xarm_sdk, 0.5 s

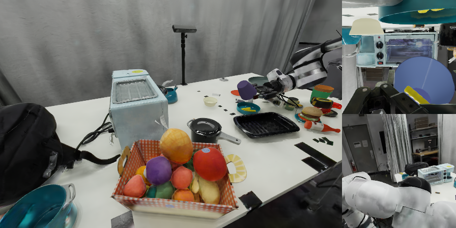R 667 -196 97, 43 89 -15, -90 44 3, 77. Camera 398 525 403, 67 -52 -53, -63 -78 -3
arm.set_servo_cartesian([667.2, -196.3, 97.0, 169.9, 81.0, -126.0])
arm.set_gripper_position(746)

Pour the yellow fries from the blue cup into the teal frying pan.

arm.set_servo_cartesian([660.5, -193.1, 99.9, 178.9, 79.6, -116.6])
arm.set_gripper_position(358)
